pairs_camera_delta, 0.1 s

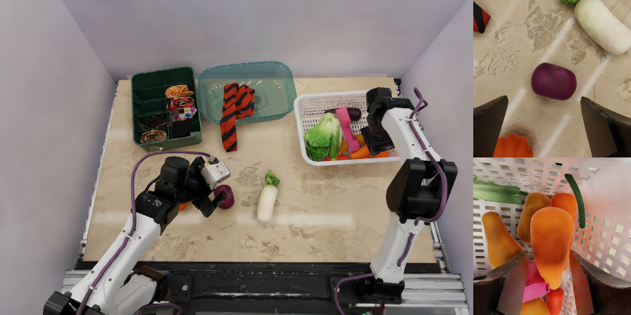R 462 -35 942, 50 33 80, 15 87 -46, 49. L -69 93 819, 63 -13 76, 55 76 -33, 85. Camera 921, -2 -38 -92

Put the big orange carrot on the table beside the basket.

R: position x=+6 y=+4 z=+6 rotation rx=+0.0 ry=+0.6 rz=+0.4 grip=-1 | L: position x=+0 y=-13 z=-31 rotation rx=+1.9 ry=+2.7 rz=+0.6 grip=+1
